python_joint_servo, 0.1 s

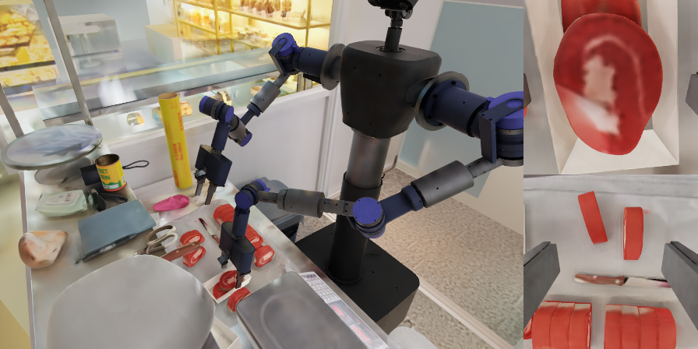R joints 141 -78 -107 -89 17 112 27, 576 -193 247, 41 4 -91, 9 -100 0, 59. L joints 28 100 -20 -37 -45 73 -62, 594 22 57, 20 -1 -98, -1 -100 1, 90. Camera 897 658 948, -46 -68 -56, -83 56 0
right.servo_j([2.463, -1.368, -1.861, -1.555, 0.289, 1.955, 0.467])
right.gripper.move(0.059)
left.servo_j([0.489, 1.748, -0.341, -0.642, -0.791, 1.282, -1.084])
left.gripper.move(0.090)

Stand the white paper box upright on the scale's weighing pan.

right.servo_j([2.466, -1.376, -1.868, -1.550, 0.282, 1.957, 0.473])
left.servo_j([0.482, 1.768, -0.343, -0.615, -0.783, 1.293, -1.159])
